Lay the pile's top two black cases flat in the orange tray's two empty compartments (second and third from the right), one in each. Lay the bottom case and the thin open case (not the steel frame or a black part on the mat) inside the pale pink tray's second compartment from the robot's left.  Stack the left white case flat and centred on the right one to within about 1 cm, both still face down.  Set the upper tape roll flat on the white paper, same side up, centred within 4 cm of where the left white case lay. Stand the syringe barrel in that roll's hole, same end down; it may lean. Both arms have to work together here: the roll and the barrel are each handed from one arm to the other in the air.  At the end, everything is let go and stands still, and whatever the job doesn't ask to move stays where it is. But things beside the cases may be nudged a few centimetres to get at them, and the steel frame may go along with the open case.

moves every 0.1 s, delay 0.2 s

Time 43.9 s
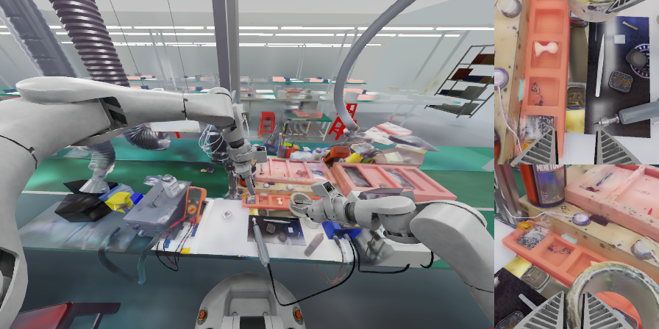C537 R552631348464571561586500551016e605595228 L508620359526597499499500400037e424509315 E500536

R485501499500497500490e514491506
R487501500501497499490
R485501499500496500490
R484499500500496500490
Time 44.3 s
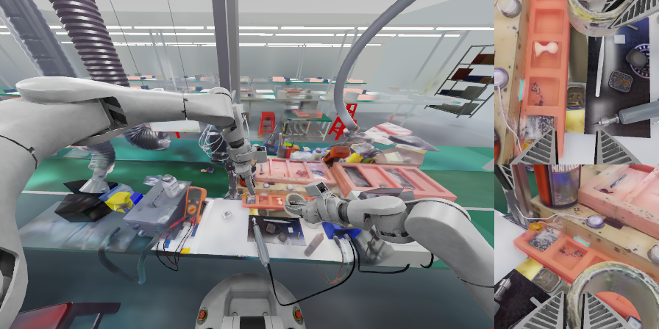C537 R546632347461571559584500555016e607593230 L508620359526597499499500400037e424509315 E500536

R484499500500497500490e513491509
R485501499500497500490e516488508
R489501502
R487501500501497500490
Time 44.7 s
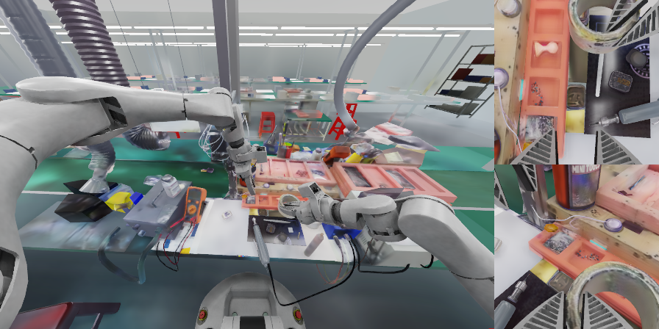C537 R539632346458571557581500559016e610591232 L508620359526597499499500400037e424509315 E500536

R485500500500497500490e511491510
R484500500500496500490e513488512
R488499503501497499490
R486500501501497500490
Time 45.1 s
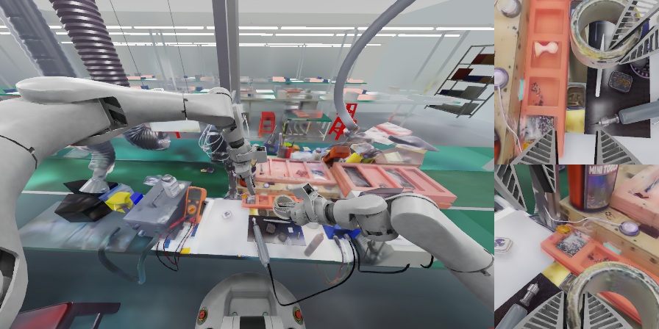C537 R533632345456571555578501562016e613589235 L508620359526597499499500400037e424509315 E500536

R485500500501497500490e507494511
R486499501501497500490e509491512
R488499502501497499490
R486500502501497500490
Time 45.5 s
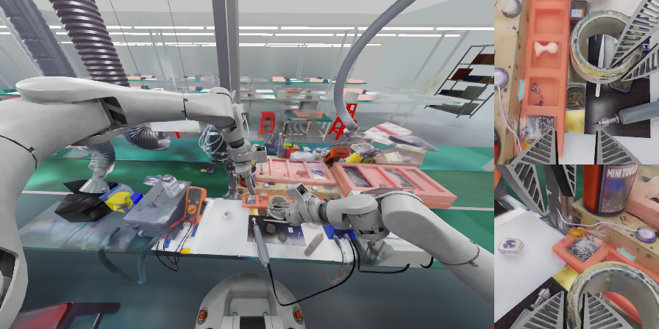C537 R528633344454571554576500565016e615587239 L508620359526597499499500400037e424509315 E500536

R485500501500497500490
R486500501500497500490e502497515
R486499501e504495515
R488498503501498500490
